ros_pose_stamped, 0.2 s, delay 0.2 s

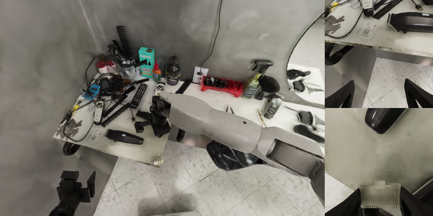R 496 49 49, -6 12 -99, 96 28 -2, 47. L 331 340 71, 86 -8 -51, -13 -99 -7, 63. Base. Head -5 56. Camera 166 55 726, 56 -5 -82, -9 -100 0
right_pose: {position: {x: 0.4957, y: 0.0488, z: 0.0490}, orientation: {x: -0.598, y: -0.798, z: -0.031, w: 0.060}}
right_gripper: {position: 0.0468}
left_pose: {position: {x: 0.3311, y: 0.3400, z: 0.0707}, orientation: {x: 0.864, y: -0.077, z: 0.497, w: 0.002}}
left_gripper: {position: 0.0635}
base: {forward: 0.0000, left: 0.0000, turn_left: 0.000}
head: {pan: -0.096, tilt: 0.977}

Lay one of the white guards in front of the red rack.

right_pose: {position: {x: 0.5026, y: 0.0492, z: 0.0656}, orientation: {x: -0.598, y: -0.799, z: -0.041, w: 0.055}}
right_gripper: {position: 0.0401}
left_pose: {position: {x: 0.3310, y: 0.3402, z: 0.0705}, orientation: {x: 0.865, y: -0.077, z: 0.497, w: 0.001}}
left_gripper: {position: 0.0640}
base: {forward: -0.0002, left: 0.0001, turn_left: 0.000}
